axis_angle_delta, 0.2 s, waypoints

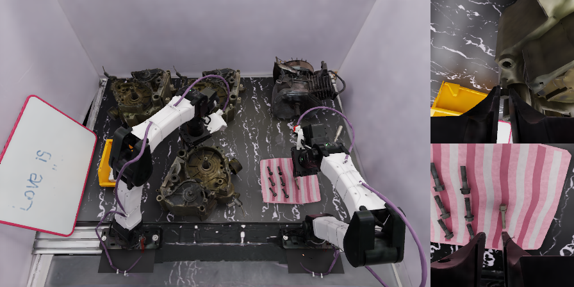R 211 -279 82, 34 6 -94, 13 -99 -1, 20. L 291 116 122, 0 3 -100, -85 -52 -2, 9. Camera -183 18 949, 51 0 -86, 0 -100 0

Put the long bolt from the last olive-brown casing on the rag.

right position: 3.0 2.4 0.8; rotation: 0.12 -0.83 -0.54 3.7; gripper: 2.0
left position: 0.3 0.1 0.0; rotation: -0.01 0.06 1.00 11.1; gripper: 0.0
